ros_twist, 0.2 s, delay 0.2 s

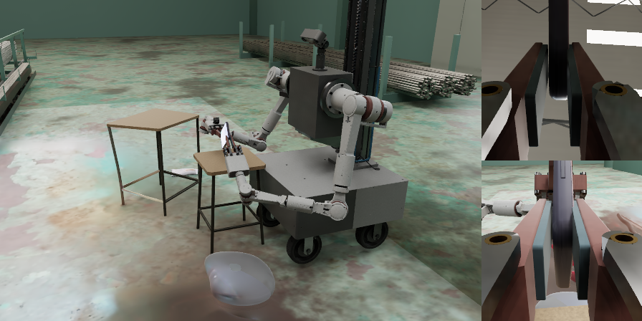R 421 -141 576, 8 100 0, 100 -8 -1, 10. L 433 9 598, -6 -85 53, 100 -7 -1, 10. Camera 983 1679 1142, -32 -88 -34, -94 34 0

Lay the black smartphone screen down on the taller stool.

right_twist: {linear: {x: 0.000, y: -0.002, z: 0.003}, angular: {x: 0.00, y: 0.00, z: 0.00}}
right_gripper: {position: 0.000}
left_twist: {linear: {x: -0.003, y: 0.002, z: 0.002}, angular: {x: -0.01, y: -0.01, z: 0.01}}
left_gripper: {position: 0.050}
